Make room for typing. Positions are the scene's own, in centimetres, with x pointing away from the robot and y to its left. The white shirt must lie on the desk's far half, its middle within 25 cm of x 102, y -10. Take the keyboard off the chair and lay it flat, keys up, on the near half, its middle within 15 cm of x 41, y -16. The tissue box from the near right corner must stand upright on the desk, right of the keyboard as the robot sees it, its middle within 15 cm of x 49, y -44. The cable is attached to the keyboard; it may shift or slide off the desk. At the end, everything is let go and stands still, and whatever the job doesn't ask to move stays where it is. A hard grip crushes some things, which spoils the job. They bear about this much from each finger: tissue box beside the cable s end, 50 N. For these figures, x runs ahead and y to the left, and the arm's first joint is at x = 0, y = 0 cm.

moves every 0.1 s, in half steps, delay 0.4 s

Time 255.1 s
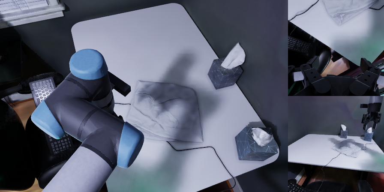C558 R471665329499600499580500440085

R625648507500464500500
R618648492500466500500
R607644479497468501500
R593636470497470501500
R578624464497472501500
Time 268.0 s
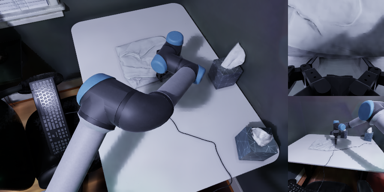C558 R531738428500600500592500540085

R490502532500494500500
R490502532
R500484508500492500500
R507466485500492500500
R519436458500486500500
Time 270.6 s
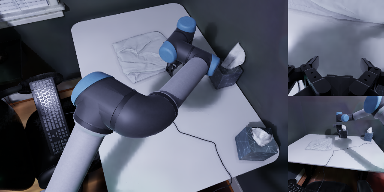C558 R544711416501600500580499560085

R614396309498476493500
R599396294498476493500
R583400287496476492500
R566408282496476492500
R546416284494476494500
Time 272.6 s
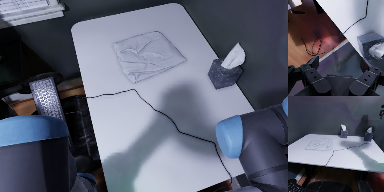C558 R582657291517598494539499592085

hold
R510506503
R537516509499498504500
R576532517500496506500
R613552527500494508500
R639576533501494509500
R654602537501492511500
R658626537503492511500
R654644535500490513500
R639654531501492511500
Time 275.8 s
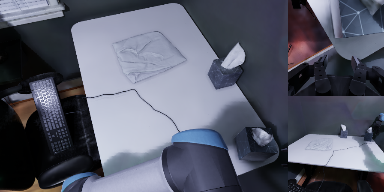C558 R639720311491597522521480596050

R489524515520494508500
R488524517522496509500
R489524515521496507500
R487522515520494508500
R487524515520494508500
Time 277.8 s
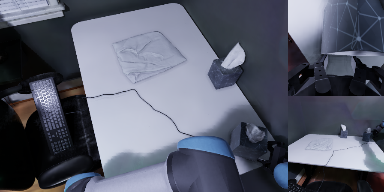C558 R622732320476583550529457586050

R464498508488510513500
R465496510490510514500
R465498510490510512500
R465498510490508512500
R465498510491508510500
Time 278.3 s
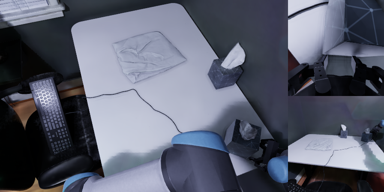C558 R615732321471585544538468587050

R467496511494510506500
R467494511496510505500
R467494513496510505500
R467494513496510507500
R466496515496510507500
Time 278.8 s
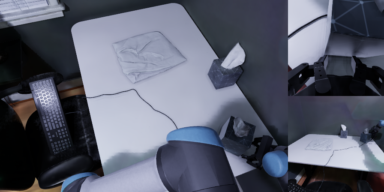C558 R608733323467586540546478586050

R474494511496508505500
R475494513497508501500
R472494514498510499500
R467494517500512500500
R469492518500512500500
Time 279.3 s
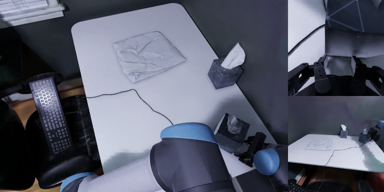C558 R601733326466585540554483583050

R470492516500512500500
R469494518500510500500
R467494517500510500500
R469494518501510498500
R474474496499506496500
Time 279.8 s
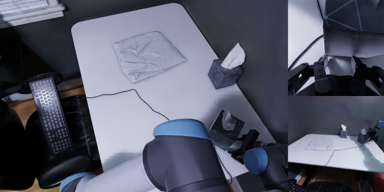C558 R595733329469585542560483578050

R480454475497498495500
R479424447494490492500
R475410433493488489500
R466398433492482487500
R461396442490478484500
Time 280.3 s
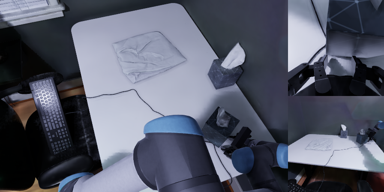C558 R589730329473586543564482575050

R454404465490470484500
R450414485490466484500
R448428507492462487500
R447436517492460487500
R448444526492460487500
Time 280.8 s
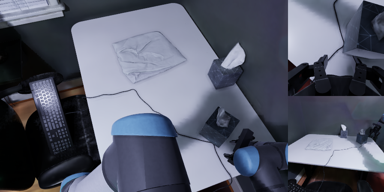C558 R581709316476591533550482585050

R449446528492460487500
R451446531493462487500
R449444530493462487500
R451444531493462487500
R451444531492460487500
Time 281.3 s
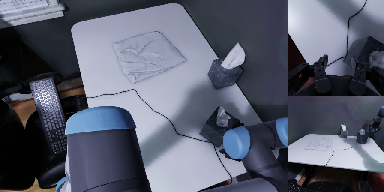C558 R570695320477595519519485597050

R451446531492460487500
R451444531492460487500
R451444531493460487500
R453444531493460487500
R469462520497476491500
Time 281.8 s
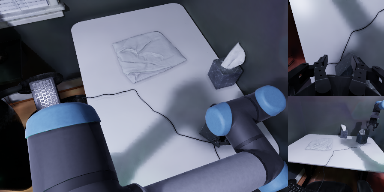C558 R559684327482598507487490599050

R487480508497490495500
R498494499
R498496499
hold
hold
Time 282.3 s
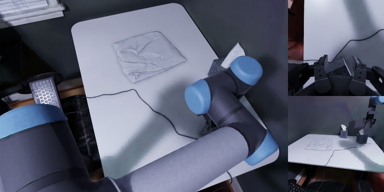C558 R551675332488599500464496593050

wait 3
R496502507
R487508527498496499500
R471516558496490499500
R453528590494486498500
R432538617492482498500
R408548641490478497500
R381558660489472496500
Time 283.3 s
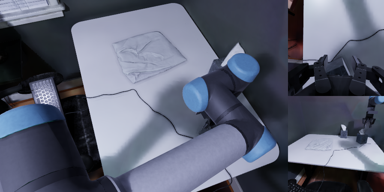C558 R548676336489599498462498592050

R351568671489470495500
R320578675488468492500
R286586670488466490500
R255596661488464490500
R336564596494476494500
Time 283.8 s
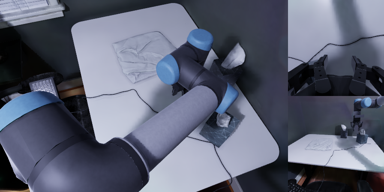C558 R525687368493599489445505583050

R321568583494476492500
R279580578495472488500
R303572569495476490500
R297574546497476491500
R264586532497472489500
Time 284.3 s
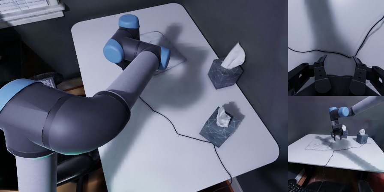C558 R482703398503598481428515568050

R291578525499476491500
R296576504499476489500
R274584485499474489500
R302574485499478489500
R319570469500480492500
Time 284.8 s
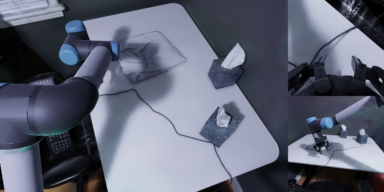C558 R427722410516597481416524549050

R311574454503480490500
R258596429504472489500
R299584425503476490500
R340570429502480492500
R386552444504486495500
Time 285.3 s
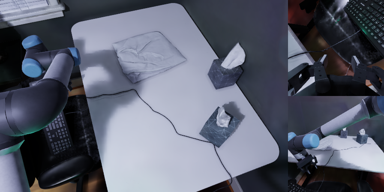C558 R383737404527595485411530534050

R432534464503492497500
R471518485
R492510498
R499506502
R500506500
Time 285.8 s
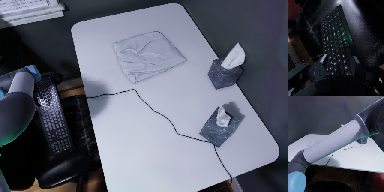C558 R349751390534594492409535522050

R500506500
R500506500
hold
hold
hold
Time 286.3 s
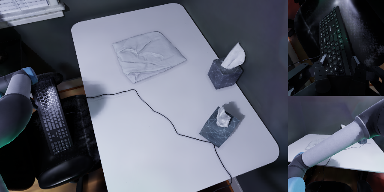C558 R348752389534594492409535522050

R501510509498498493535
R501518517495498488535
R499524523495496484534
R500516515497498489522
R500516515497498489509
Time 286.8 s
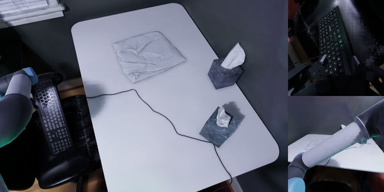C558 R348752390535593492409536521051

R499518516496498486500
R499524523495496484500
R500518515497496489500
R503520509497498491500
R505524504497498491500
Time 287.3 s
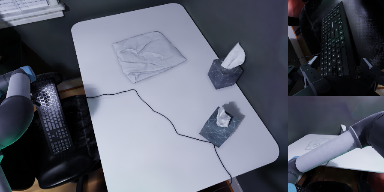C558 R348757394545589490413546518085

R508532507497498489500
R505522504498498493500
R508518496
R509518490
R512520487
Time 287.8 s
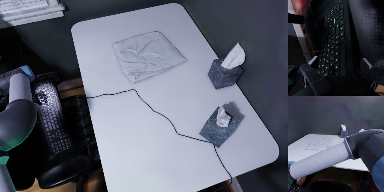C558 R349762397553584488417554515085

R511514493
R511510493
R512508495
R512506495
R509504497
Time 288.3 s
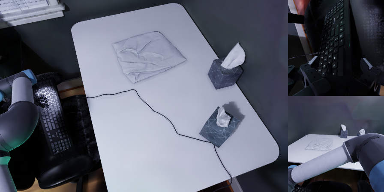C558 R351767395555583488418556514085

R507502498
R507500498
R506498500
R506498500
R506498502
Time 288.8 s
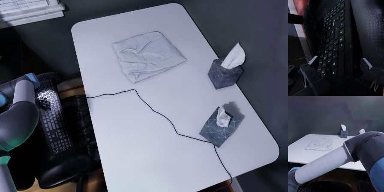C558 R353771393555583488418556514085

R506498502
R506498502
R506496502
R504496501
R504496501
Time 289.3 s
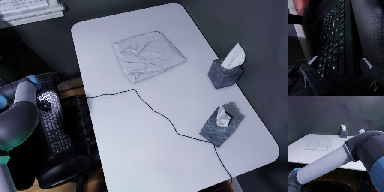C558 R354772392555583488418556514085

R504496501
R504496501
R503494503
R503494503
R503494503
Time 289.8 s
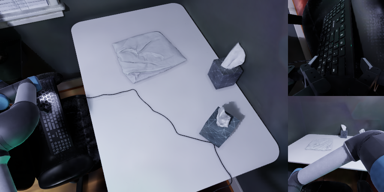C558 R355774391555583488418556514085

R504496501
R504496501
R504496501
R503494503
R503494503
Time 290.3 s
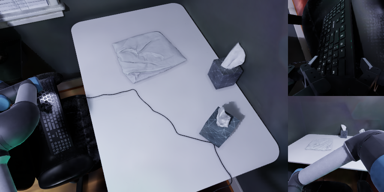C558 R355774390555583488418556514085

R503492505
R503492505
R503490505
R501490504
R501494504
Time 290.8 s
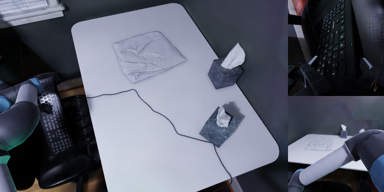C558 R356775390555583488418556514085

hold
hold
hold
hold
R500500500501500498460
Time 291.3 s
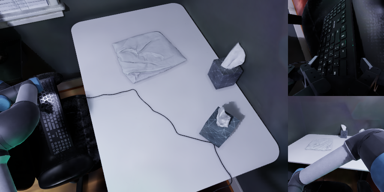C558 R356774390554583488418556514085

R500500500501500498460
R500500500500500500460
R499502497500500500460
R499502497500500500460
R501502498500500500460
R500502500500500500460
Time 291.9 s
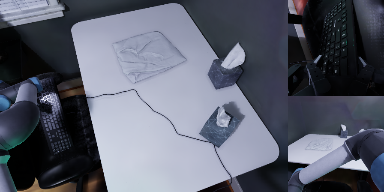C558 R356774391555583488418556514054

R500502500500500500460
R500502500500500500460
R499504497
R499504497
R499504497
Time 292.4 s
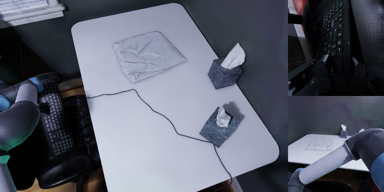C558 R356774391555583489419556514041

R499504497
R502488488
R505474478
R507458471500500500460
R505456470499500502466
R504444474499500502471
R503434478499500502475
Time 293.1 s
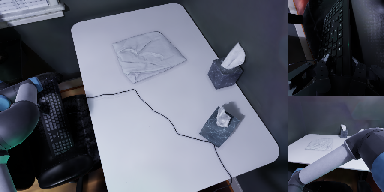C558 R357771389555583489419556514034

R504420489500500500477
R504412495500500500480
R508406500499500497484
R513402498497500497487
R527400494492500491487
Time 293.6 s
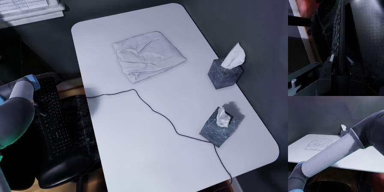C558 R359758384555583488418556514017

R536398490489498488487
R548400486484498483490
R553398483483498482490
R558398482481500480490
R558398482481498480490
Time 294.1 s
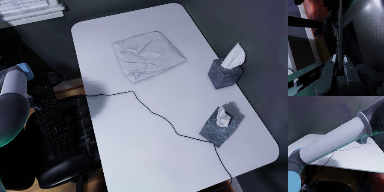C558 R363737383559579484421561511013

R558398482482498478490
R558398482481498480490
R558398482479500479490
R558398480479500479490
R558398480482498478490
